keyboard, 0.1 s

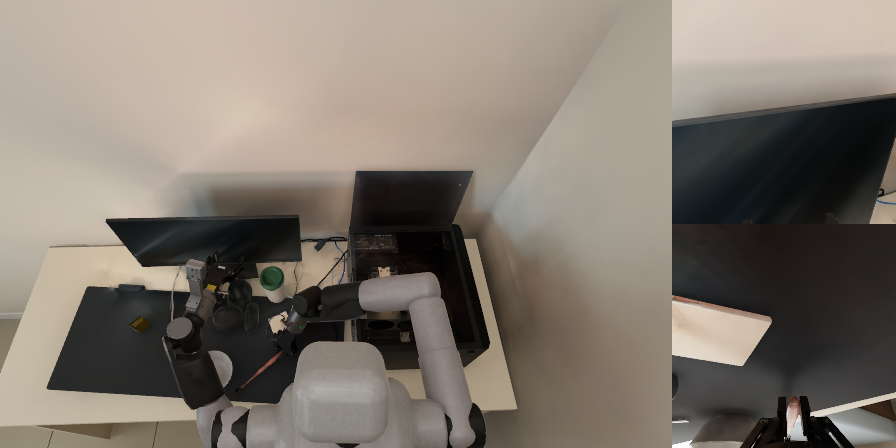R -153 1294 330, -39 84 -38, 69 -1 -73, 11. L -295 1065 546, 23 24 94, 97 0 -24, 70. Camera 1333, 2 85 53, 100 -2 0

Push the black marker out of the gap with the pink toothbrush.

R> d7 r23 w4 k2 e1 j4 x11
